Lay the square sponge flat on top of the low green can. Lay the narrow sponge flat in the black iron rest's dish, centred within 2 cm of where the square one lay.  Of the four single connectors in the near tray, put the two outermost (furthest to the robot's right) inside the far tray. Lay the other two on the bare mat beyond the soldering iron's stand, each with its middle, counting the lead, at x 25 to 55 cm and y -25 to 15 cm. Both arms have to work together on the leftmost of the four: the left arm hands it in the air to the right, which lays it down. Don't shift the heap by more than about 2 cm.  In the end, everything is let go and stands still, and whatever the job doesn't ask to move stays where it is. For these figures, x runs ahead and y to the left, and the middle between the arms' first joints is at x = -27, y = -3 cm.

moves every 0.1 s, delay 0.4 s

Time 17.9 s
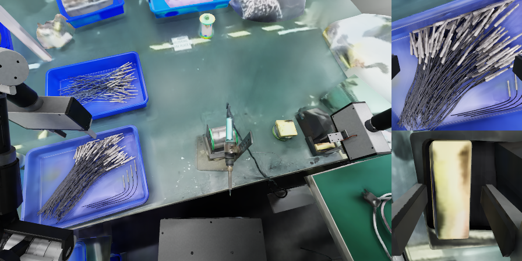C568 R615659302493600500489499599037e663608228 L415633299499600496600501499082e409614234

R500500500500500500492
R500500500500500500492
R500500500500500500492
R500500500500500500492
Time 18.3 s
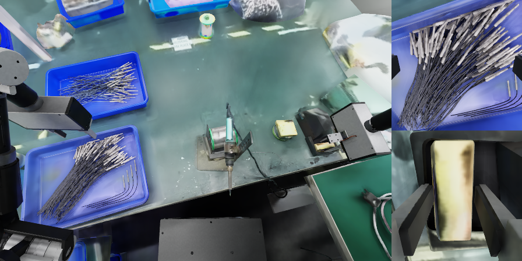C568 R615659302493600500489499599027e663609228 L415633299499600496600501499082e409614234

R500500500500500500492
R500500500500500500495
R500500500500500500506
R500496501
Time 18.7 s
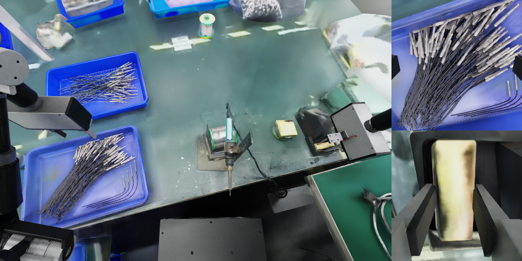C568 R615659302493600500489499599023e663609228 L415633299499600496600501499082e409614234

R499492501
R497490503500501500500
R494490505500503500500
R496494503
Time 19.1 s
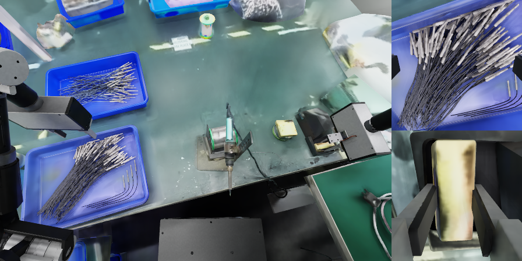C568 R615659301493600500489499599022e663608228 L415633299499600496600501499082e409614234

R499498501
hold
hold
R500505500
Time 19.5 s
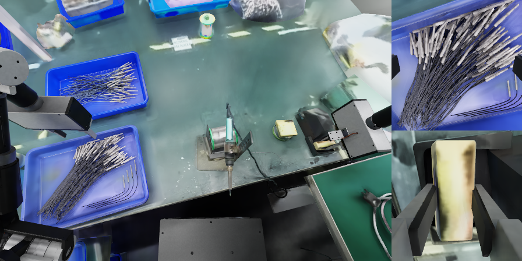C568 R613656302493600499491500600022e662608230 L415633299499600496600501499082e409614234

R500510500
R500509500
R500506500
R500503500500500500514
R500501499500500500512
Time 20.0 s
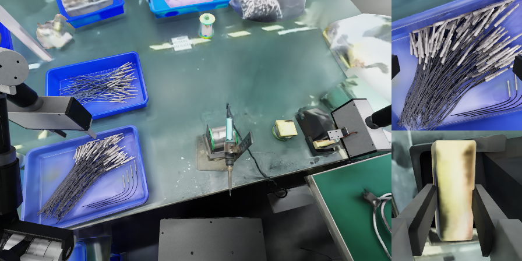C568 R613656303493600500491499600022e662608230 L415633299499600496600501499082e409614234

hold
hold
hold
hold
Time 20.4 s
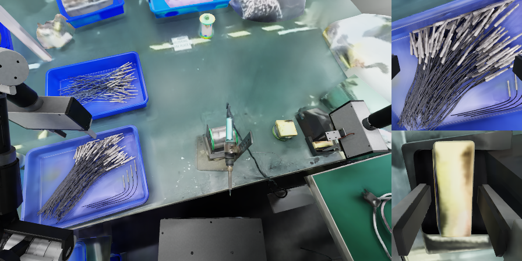C568 R613659303493600500492499600033e662609230 L415633299499600496600501499082e409614234

R501489500
R502478501
R500465502506502506495
R499457502511504511495
R503475500507503506493
R503495499501501501494
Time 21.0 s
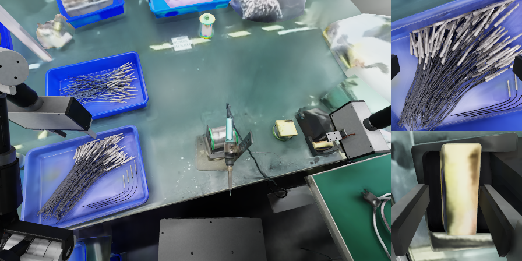C568 R613656302493600499491500600034e662608229 L415633299499600496600501499082e409614234

hold
hold
hold
L500500500500483501460
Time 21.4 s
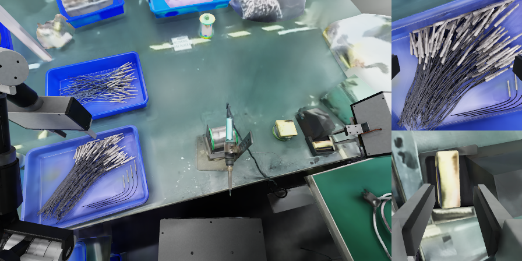C568 R613643303483598510495489599025e667607227 L415633299499600496600501499082e409614234

L500500500500466501460
L501500500501480500460
L502500500500497500464
L501500500500500500484
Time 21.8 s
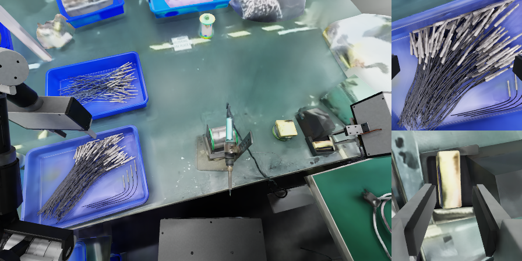C568 R614643303483598510495490599024e667607226 L415633299499600496600501504069e410614234

hold
hold
hold
hold
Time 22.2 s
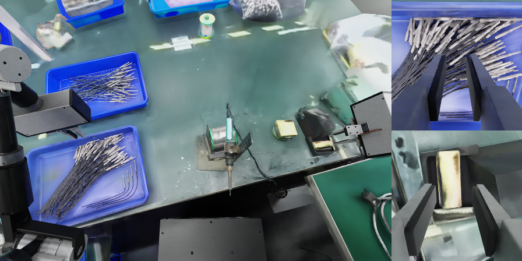C568 R614643303483598510495490599024e667607226 L415633299499600496596502528013e415614234

L510506497499500499500e501502497
L535519487496500498500e505506490
L561533474492501497500e510511482
L573538462489501496500e512513478
L568533458490501496500e511511479
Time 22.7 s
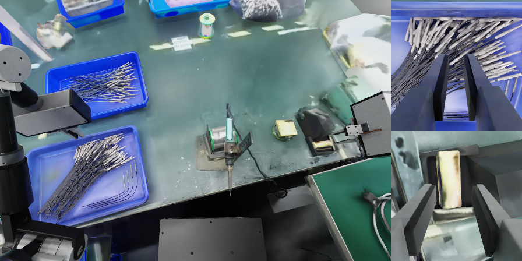C568 R613643303483598510495490599024e667607226 L416633299499600496596502528010e416615233

L544521468493501498500e508508485
L517508486497501499500e503503494
L503501497
L500500500
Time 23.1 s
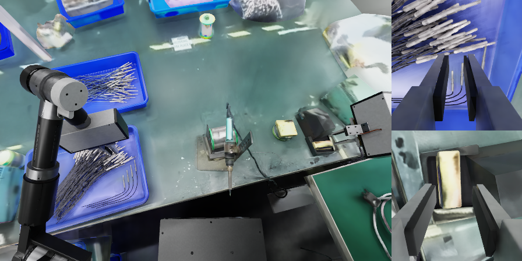C568 R613643303483598510495490599024e667607226 L441646288505599484596500528010e419619228

hold
hold
L500510504e498501499
L500531509e494501496
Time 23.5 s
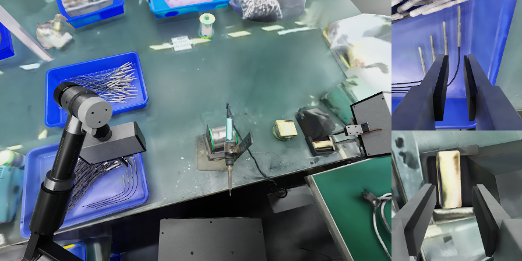C568 R613643303483598510495490599024e667607226 L449650282506598480596500527010e420620224

L499534509e493502495
L498517503e496501498
L499503499
hold
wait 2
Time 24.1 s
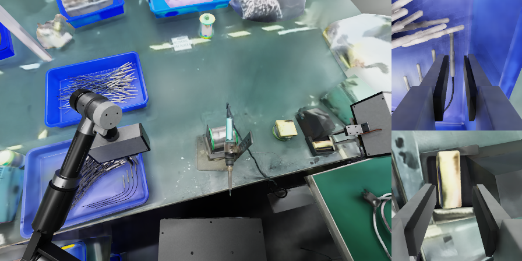C568 R613643303483598510495490599024e667607226 L450660285507598480596499528010e419621223

L499501500
L499502500
L499502500
L499502500
hold
L499502500
L500503500
L500503500
L500502500
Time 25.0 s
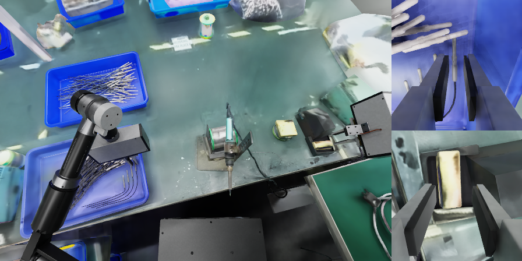C568 R613643303483598510495490599024e667607226 L449660285507598480596499528010e418621222

L500502500
L500502500
L500503500
L499503500
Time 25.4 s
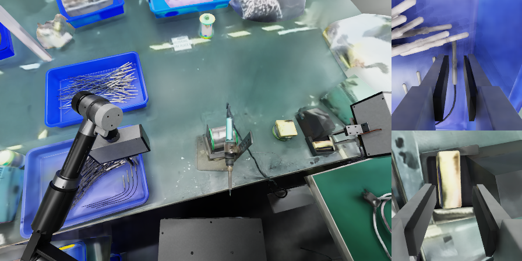C568 R613643303483598510495490599024e667607226 L449661285507598480596499528010e418621222

L499502500
L500502500
L500503500
L500503500
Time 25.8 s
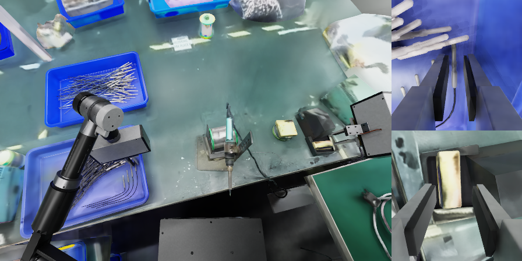C568 R613643303483598510495490599024e667607226 L449662285507598480596499528010e418621222

L500500500
L500500500
L500500500
L500499499
L500499499
hold
L500500500500500500495
L500500500500500500495
L500500500500500500496
hold
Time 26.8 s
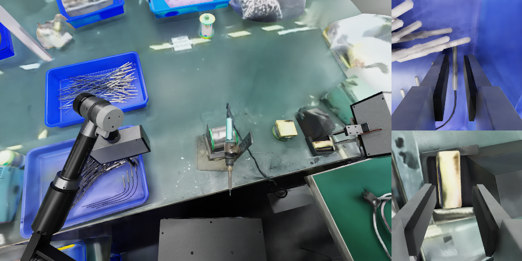C568 R613643303483598510495490599024e667607226 L449663285507598480596499528010e418621222

hold
L500494498500500500506
L501488497
L501481498
L500476500
L497471514505501501500
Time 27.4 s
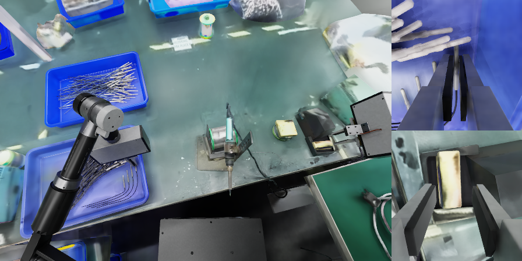C568 R613643303483598510495490599024e667607226 L449662285507598480596499528004e418621222

L494467526510503502500
L492465529512503502500
L492466530512503502500
L496480517506502501500
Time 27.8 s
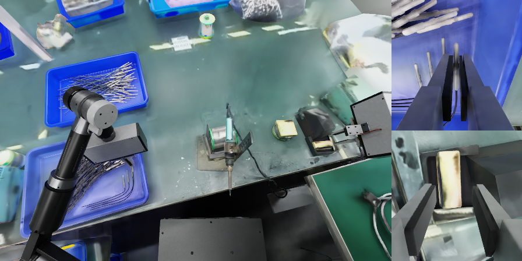C568 R613643303483598510495490599024e667607226 L448654285506598481596500527004e419620224

L499495504
hold
hold
hold
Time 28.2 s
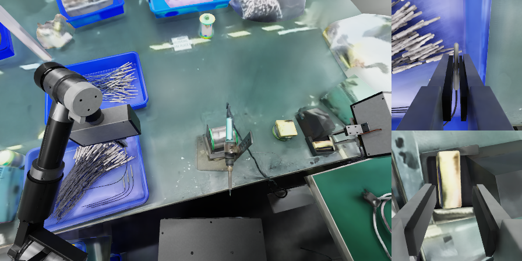C568 R613643303483598510495490599024e667607226 L446640296503600496597498523004e417617231

L501500504e500498503
L501501515501501501500e498495510
L501503529502503501500e496489518
L500504541502503501500e495484525
L497503550503503502500e493479531
L493502557503503502500e492474534
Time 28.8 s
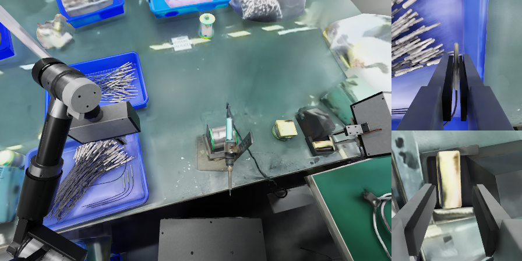C568 R613643303483598510495490599024e667607226 L446640298503600496597498523004e416615234

L489500562504502501500e492470536
L484498564504502501500e491467535
L479495562504501502500e491464534
L476493559505499502500e491464531
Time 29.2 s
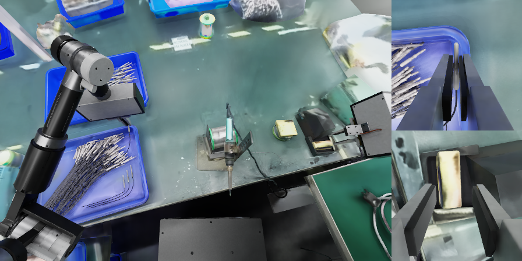C568 R613643303483598510495490599024e667607226 L446642317501600500598499518004e414608244

L474490553505499501500e491465527
L473490545504499500500e492467523
L475489537503498501500e494471519
L481491527503498501500e497478513
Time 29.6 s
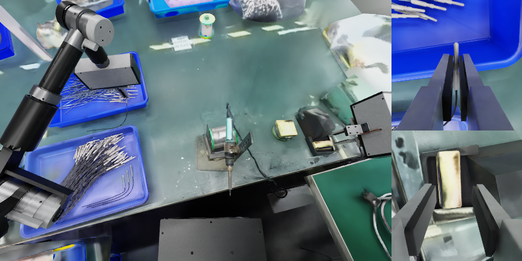C568 R613643303483598510495490599024e667607226 L439642344500600507599499515004e410594259

L488494516e498487507
L496497506e499495503
hold
hold
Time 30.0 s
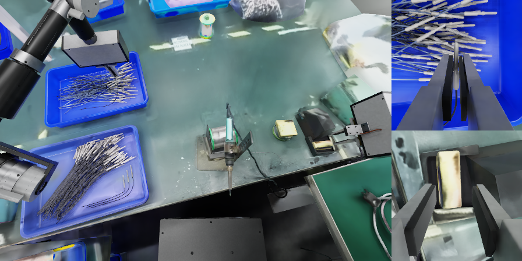C568 R613643303483598510495490599024e667607226 L428638362499599513599499517004e407582268

hold
hold
L500505501
L499510501
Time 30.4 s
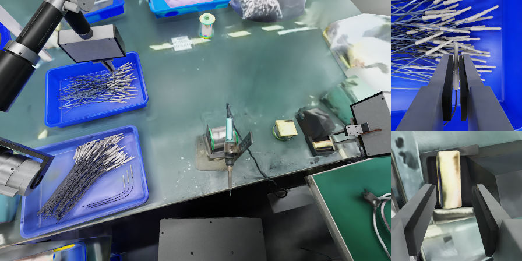C568 R613643303483598510495490599024e667607226 L426637364498599513598499518004e406579269

L500511501
L500511501
L500511501
L500511501
L500511501
L500511501
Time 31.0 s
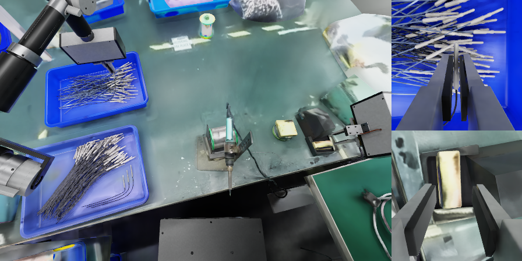C568 R613643303483598510495490599024e667607226 L425640365498599514598499518004e406579269

L500511501
L500511501
L500511501
L500511501
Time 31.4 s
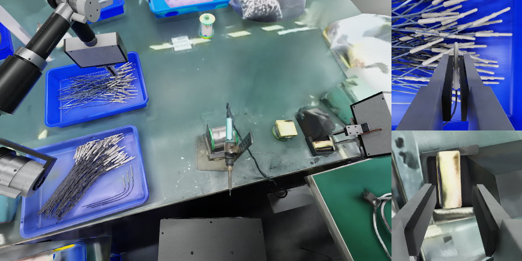C568 R613643303483598510495490599024e667607226 L425645366498599514598499518004e407579269

L500511501
L500511501
L500508501
L500506500
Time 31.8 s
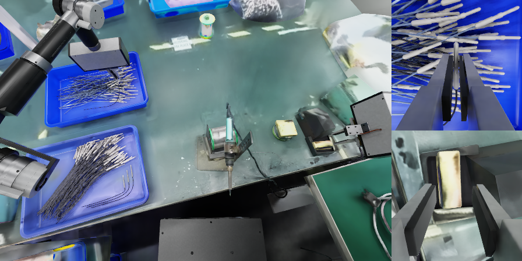C568 R613643303483598510495490599024e667607226 L425650366498599514598499518004e408580269

L500504500500500500514
L500501500500500500509
hold
hold
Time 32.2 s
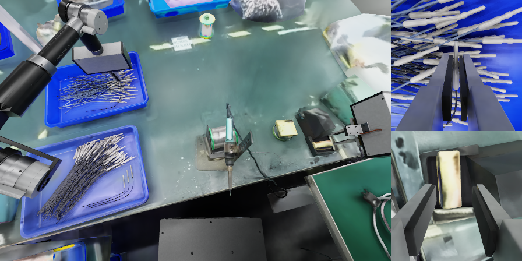C568 R613643303483598510495490599024e667607226 L425654367498599513598499518004e409580269

hold
L500492499
L501484498
L504473484497499499500
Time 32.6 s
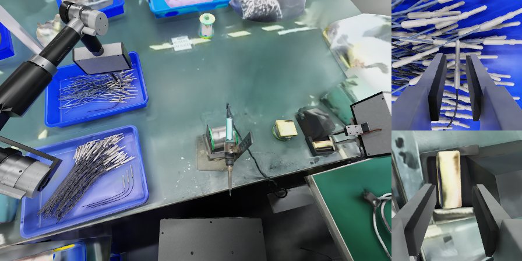C568 R613643303483598510495490599024e667607226 L425654367498599514598499518013e409580269

L507463471493497498500
L508461469493497498500
L508460469493497498500
L505478483496498499500
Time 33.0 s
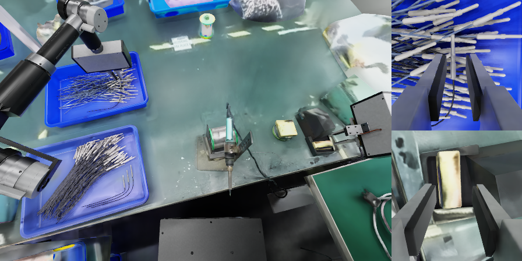C568 R613643303483598510495490599024e667607226 L426650365498599512598500517013e409580269

L501495498
hold
hold
hold
